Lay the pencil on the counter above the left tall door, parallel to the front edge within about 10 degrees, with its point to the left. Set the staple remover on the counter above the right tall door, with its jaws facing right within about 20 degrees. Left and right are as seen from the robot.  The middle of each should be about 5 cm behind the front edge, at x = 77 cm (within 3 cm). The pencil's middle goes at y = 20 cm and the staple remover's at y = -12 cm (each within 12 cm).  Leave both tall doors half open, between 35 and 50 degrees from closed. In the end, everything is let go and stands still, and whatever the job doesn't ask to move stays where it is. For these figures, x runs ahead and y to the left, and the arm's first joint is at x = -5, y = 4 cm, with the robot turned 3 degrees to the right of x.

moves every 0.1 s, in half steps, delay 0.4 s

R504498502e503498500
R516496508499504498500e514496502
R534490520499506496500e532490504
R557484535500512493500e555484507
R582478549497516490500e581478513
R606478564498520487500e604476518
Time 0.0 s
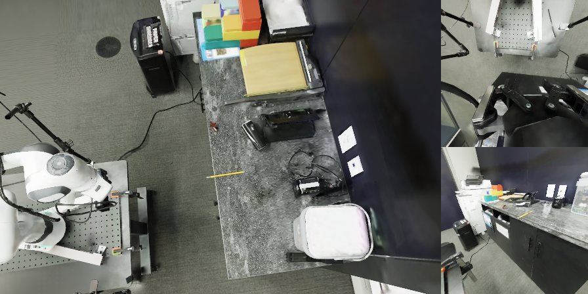C572 R394788294506599490478511597084e280692263

R624482580498524487500e628476527
R639488594499528486500e648480534
R653496609504532485500e664488542
R663506624506534484500e677500550
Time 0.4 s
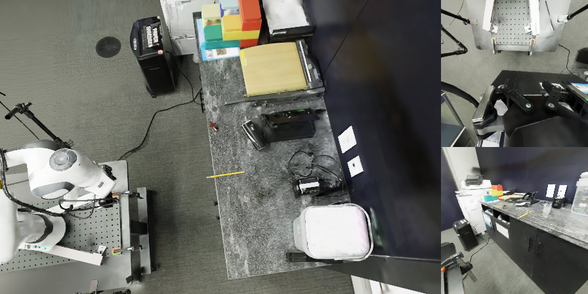C572 R400786299510599491484511598084e285690264

R670518637507536483500e684514560
R672530647510538483500e688530567
R672544657514540482500e687546575
R668558662516542481500e683564580
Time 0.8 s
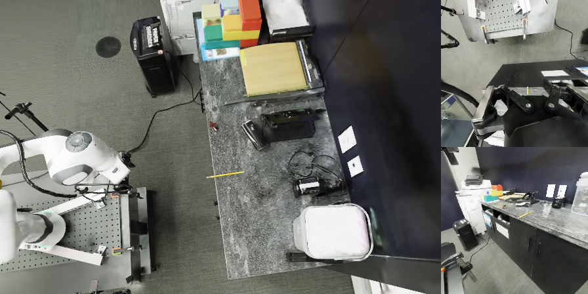C572 R418783312517598490498510599084e302688267

R664572666519542482500e676582583
R653584668522542482500e665596586
R640594668524542482500e652610588
R628600661526542484500e636620587
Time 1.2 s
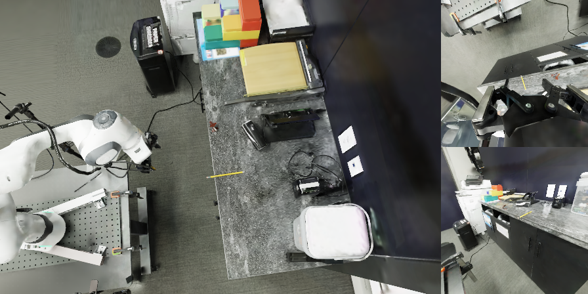C572 R437786329524597492514505599084e323690274

R613604653526540484500e620628584
R601606644524538485500e604632580
R587606632525536487500e590634573
R574602619523534488500e575630567
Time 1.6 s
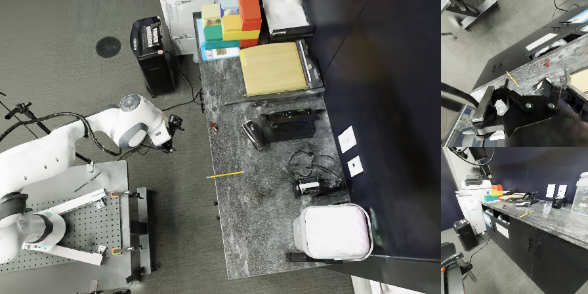C572 R459799356532595497537490593084e347702287

R563594605523530488500e559622558
R553582590520526490500e546612551
R544568574519522492500e535596541
R536550558514518492500e525578531
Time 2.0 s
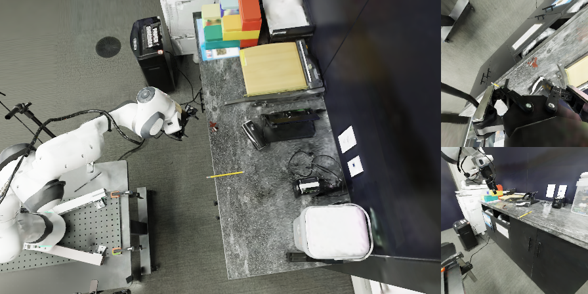C572 R470816375537593502552478583084e361719298

R529530541510512493500e518558522
R524512527506508495500e511538512
R519500516505506496500
R515496511504504495500
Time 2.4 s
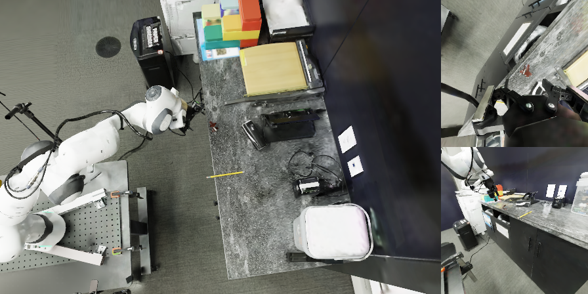C572 R474829388541591505561469573084e367732304

R510496507
R509498506
R506500505
R506500505
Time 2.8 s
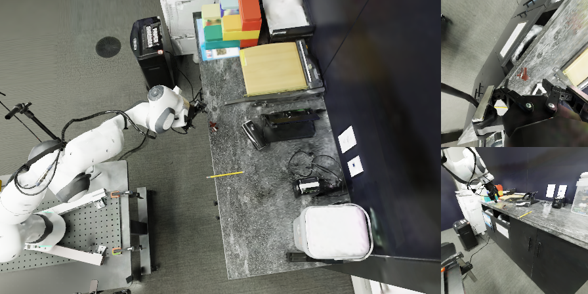C572 R476832391542591507563466570084e369738307

R504502505
R502502503
hold
hold
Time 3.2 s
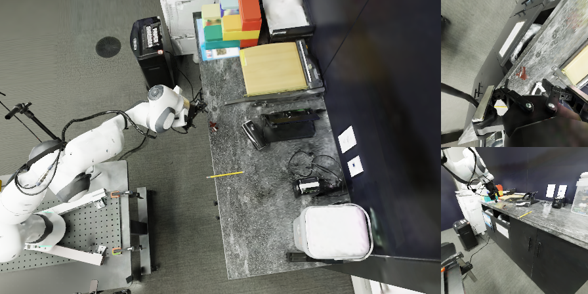C572 R477831391543590507563465569084e369738307

hold
hold
R502504499500500500492
R504510499500500500492
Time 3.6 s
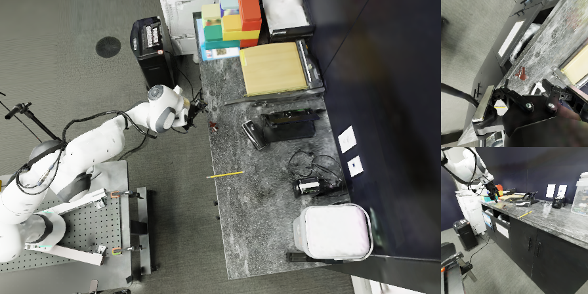C572 R478832392544590507563464569084e369739307

R511526502500500500474
R520538503500500500481
R527552507500502500466
R536562509502502499477
R537564510502500499482
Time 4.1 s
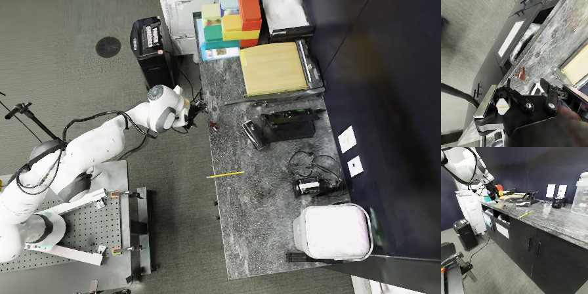C572 R478832392544590507563464569076e369739307

R537560510499500498492
R534552510
R531542509
R526534506
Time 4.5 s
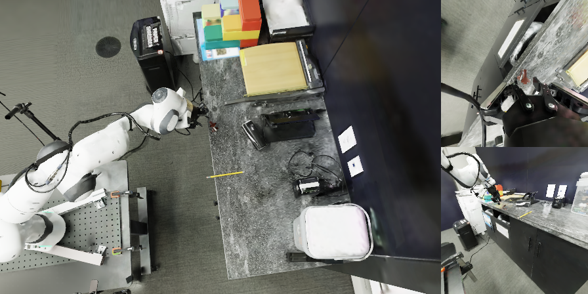C572 R481839392543590507564464568042e371746308

R522526504497496500500
R516520501496496501500
R512514499494496502500
R506510498494496502500
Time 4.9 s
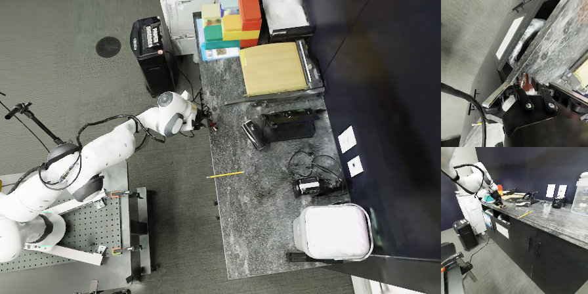C572 R484847393544590508565463566035e373756310

R502506499494496502500
R499504498495496504490
R498502497494496505490
R496500495494496505493
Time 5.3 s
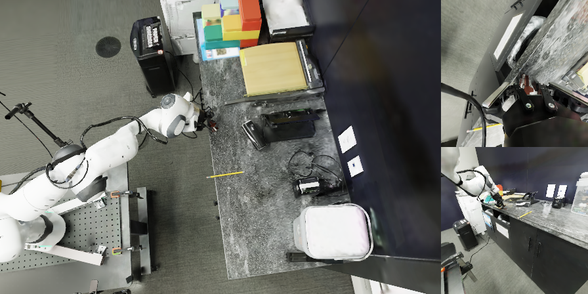C572 R487851394545589508564461566035e373763311

R495500496494496505500
R492502496494496505500
R493502497496496505500
R494502499
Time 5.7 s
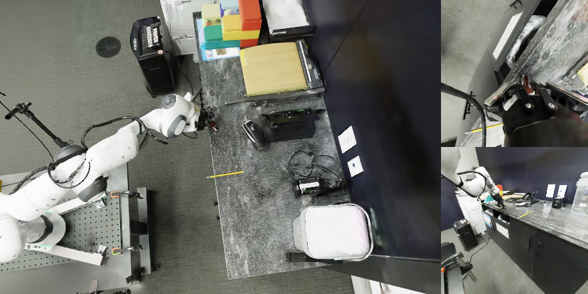C572 R488851394546588509564460566025e373765311

hold
hold
hold
R502500499499502498475
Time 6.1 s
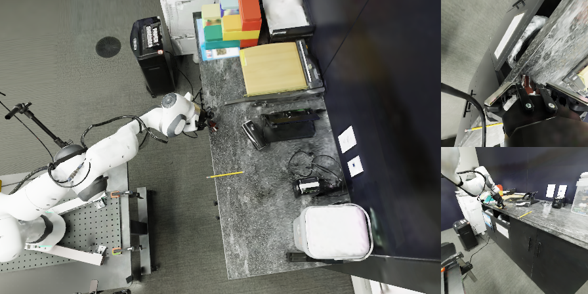C572 R488851394544589507563463568026e373766312

R502500499499502498475
R500498500500502500478
R500500500500502500487
R499504498500502500489
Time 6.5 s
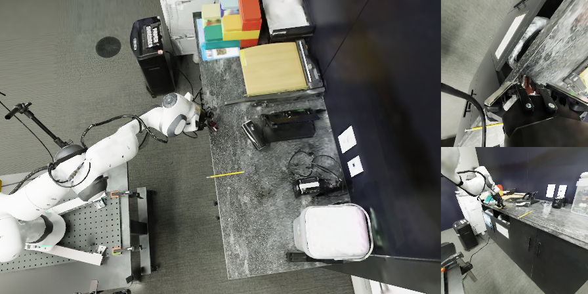C572 R487852394544590507563464569024e373766312

R500502497500500500489
R500502497500500500489
hold
hold
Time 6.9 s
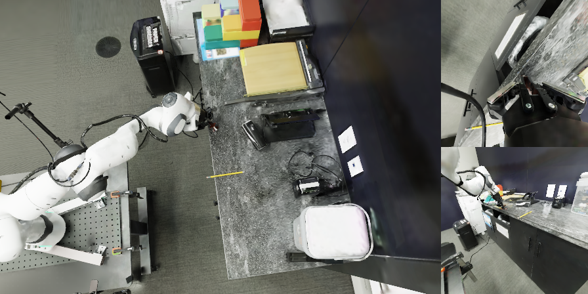C572 R488851394544590507563464569012e373766312

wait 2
R499496498
R499490498
R499476498
R499462498
R499448498
R499436498
R495442496
R491452494
R486468495
R484480494
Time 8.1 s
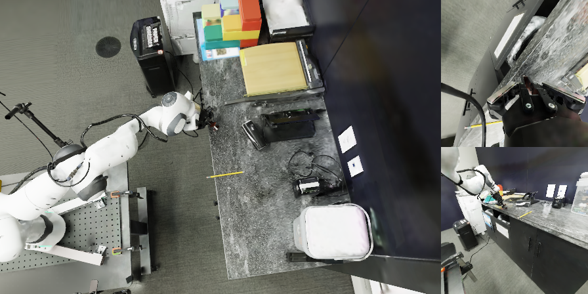C572 R488849394545589507563463568012e373765312

R484486494
R485486496
R486486495
R486484495
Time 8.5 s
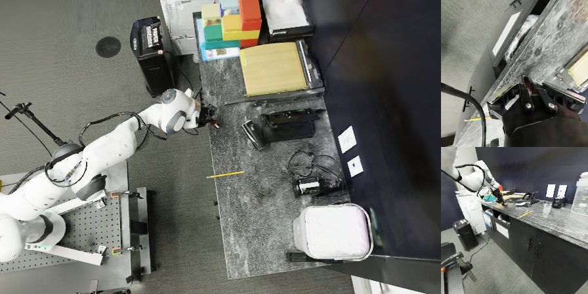C572 R490843394546589507563462568012e373763312

R485488496
R485496496
R485506496
R490512497
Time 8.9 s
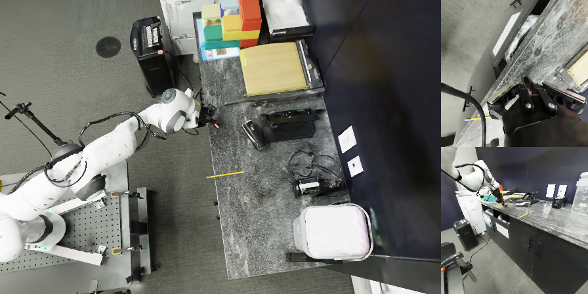C572 R489843394546589507563462568012e373762312

R494512499
R500508500
R504502502
R507498503
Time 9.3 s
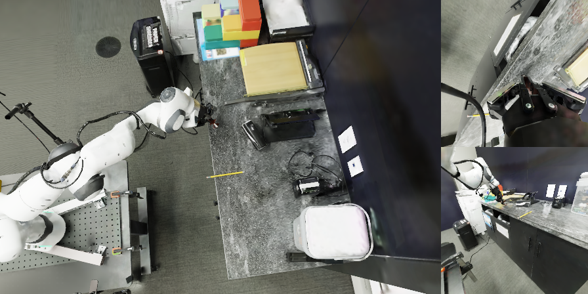C572 R488840394544589507563464568012e373758311

R506496505
R506496505
R506496505
R506498505
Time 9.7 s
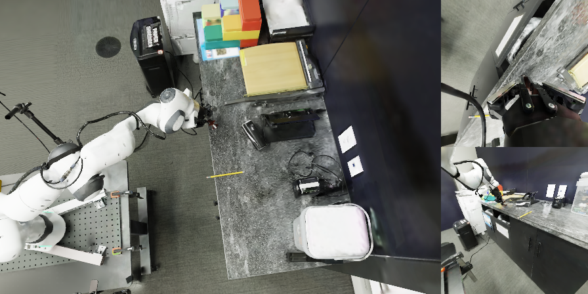C572 R487842393543590506564465569012e373758311

R505498504
R505500504
R505500504
R504502502
R502504503
R502504503
R502504503
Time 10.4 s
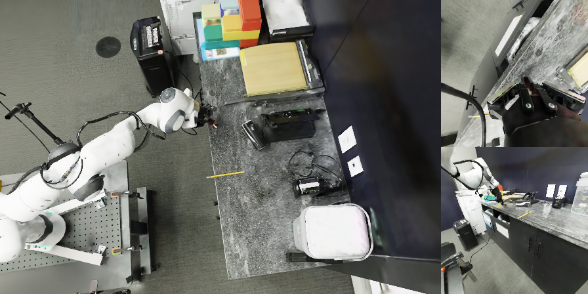C572 R487841393543590506563464569012e373758311

R502504503
R501504502
R500502503
hold
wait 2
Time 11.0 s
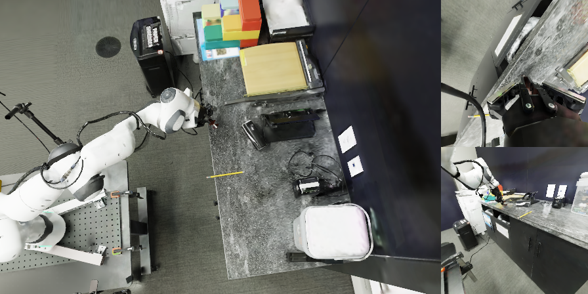C572 R488841393544590507563464568012e373758311

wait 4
R503500488500502500490
R504498478
R511496450500508503490
R514494423499512506490
R513492402497514507490
R509488390499516508490
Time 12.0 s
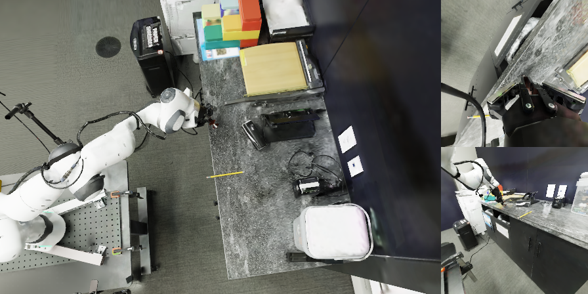C572 R488841394544590507563464569012e373758311

R503484387499516508490
R496482385497518510490
R490482387497518510490
R488484388497518510490
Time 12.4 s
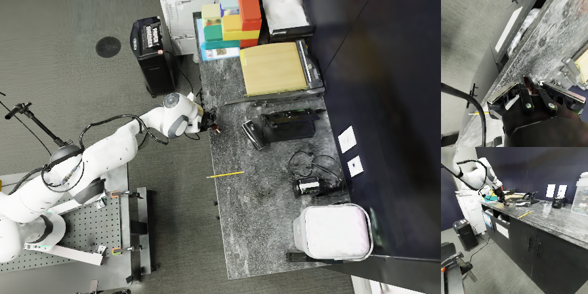C572 R492842386544590505566464566011e375757307

R483486411499516508490
R485488410499516508490
R485490404499518508490
R490492394497520507490
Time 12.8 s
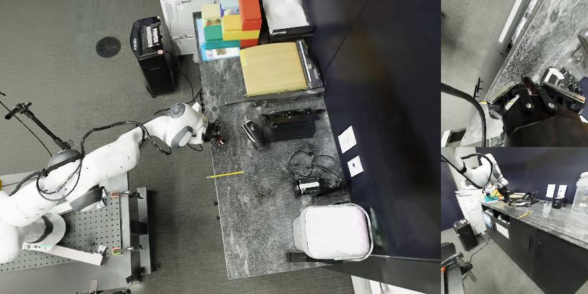C572 R496840371542591502570467563011e377750301

R487492411499516506490
R488492408499518506490
R488492405497518507490
R490492397497520507490
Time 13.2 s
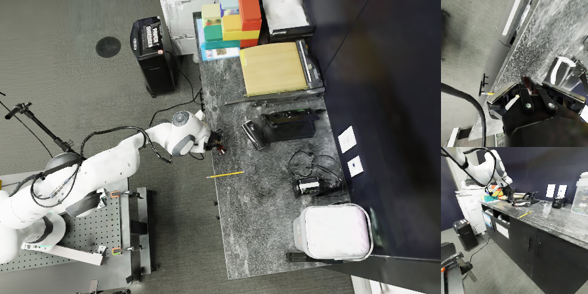C572 R498839359539592499575469559011e378746296

R487492413497516507490
R486494409497518507490
R487496406497518507490
R487496396497520507490
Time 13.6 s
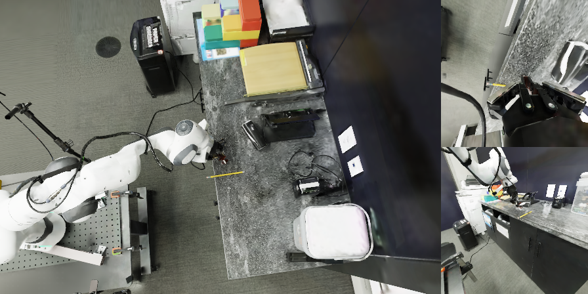C572 R500839347538593496578471555011e378743292

R484496413497516507490
R486494409497516507490
R487494406497518507490
R488494398496518508490
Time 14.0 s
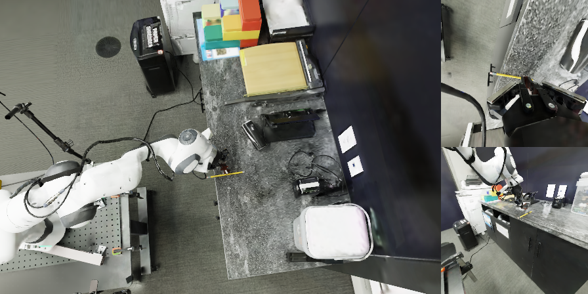C572 R503840335536593493582472550011e379741288

R485494414496516508490
R483494411496516508490
R483496408497516510490
R484496398495518511490
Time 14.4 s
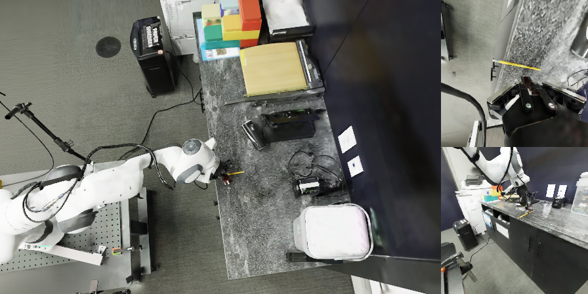C572 R505840323535593490585473545011e380740284

R481494412495514511490
R483494411494514509490
R486492409494514509490
R488494401494516509490
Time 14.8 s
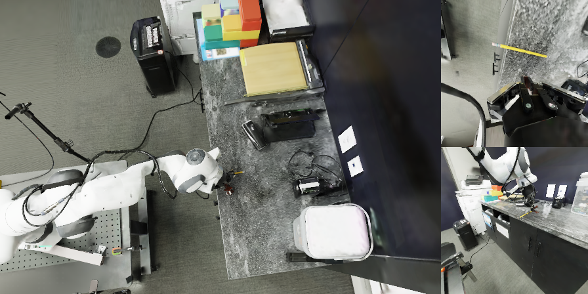C572 R508841312533593487588474540011e381740281

R486492416495514511490
R490492414494514509490
R495490410494514509490
R499492402494516509490
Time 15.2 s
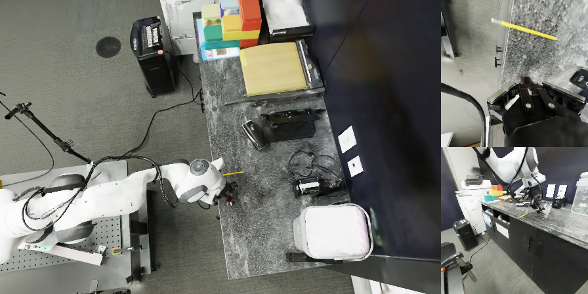C572 R509841300531594484590476535011e382740277

R497494421496514508490
R500500418496514508490
R504508416496514508490
R506512409496516508490
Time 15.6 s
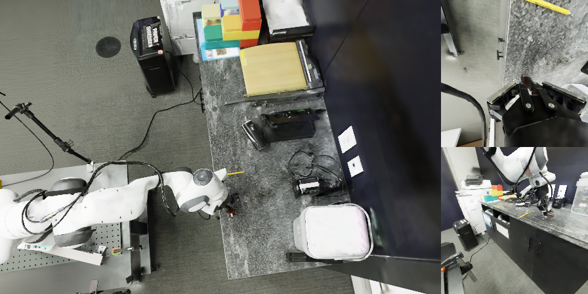C572 R510841287529594480593478530011e382740274

R507520411497514507490
R507524421497514507490
R505526432497512507490
R501518457497508507490
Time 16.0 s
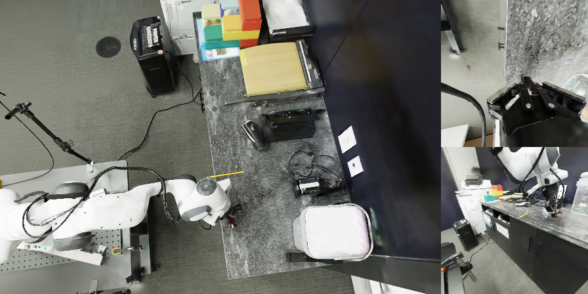C572 R512841275526594477595480525011e383741271

R499520471498506504490
R496522478498506504490
R495522479499506506490
R496520478498506504490
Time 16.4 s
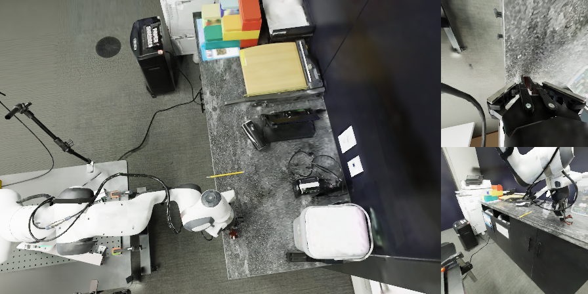C572 R513844264524594475596481520011e384746268

R496518481498506504490
R496518484500506503490
R495518486500504503490
R495514489
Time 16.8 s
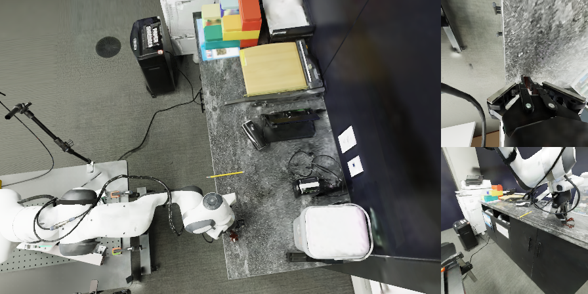C572 R514847262524594474596481519011e385749267

R496512488
R497508490
R497506490
R497502490
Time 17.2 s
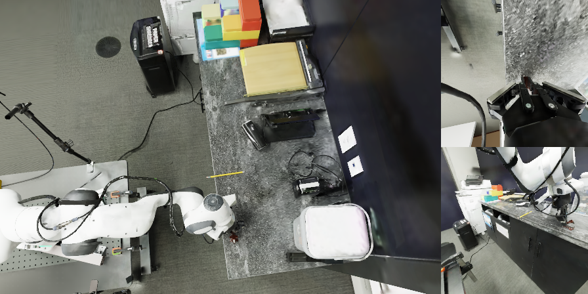C572 R514850262523594474596482519011e386751267

R497502490
R497500490
R497500490
R497500490
